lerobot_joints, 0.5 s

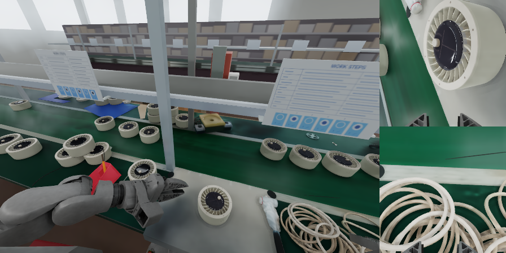R joints -152 -9 75 -160 81 -59 -9, 39 -466 163, 54 -15 -83, -25 -97 1, 29. L joints 116 70 -11 -141 40 -12 -25, 210 50 147, 46 -68 -57, -32 47 -82, 25. Base. Camera -116 26 643, 84 0 -54, 0 -100 0
{"right_j1.pos": -151.8, "right_j2.pos": -9.0, "right_j3.pos": 74.8, "right_j4.pos": -160.2, "right_j5.pos": 80.6, "right_j6.pos": -58.6, "right_j7.pos": -8.5, "right_grip.pos": 24, "left_j1.pos": 115.6, "left_j2.pos": 69.8, "left_j3.pos": -11.3, "left_j4.pos": -141.3, "left_j5.pos": 39.5, "left_j6.pos": -11.6, "left_j7.pos": -24.7, "left_grip.pos": 21, "forward.pos": 0.0, "left.pos": 0.0, "turn_left.pos": 0.0}

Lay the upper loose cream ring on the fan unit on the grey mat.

{"right_j1.pos": -146.5, "right_j2.pos": -24.5, "right_j3.pos": 67.6, "right_j4.pos": -150.4, "right_j5.pos": 84.2, "right_j6.pos": -58.6, "right_j7.pos": -20.3, "right_grip.pos": 24, "left_j1.pos": 115.6, "left_j2.pos": 69.8, "left_j3.pos": -11.3, "left_j4.pos": -141.3, "left_j5.pos": 39.5, "left_j6.pos": -11.6, "left_j7.pos": -24.7, "left_grip.pos": 21, "forward.pos": -0.2, "left.pos": -0.1, "turn_left.pos": 0.0}
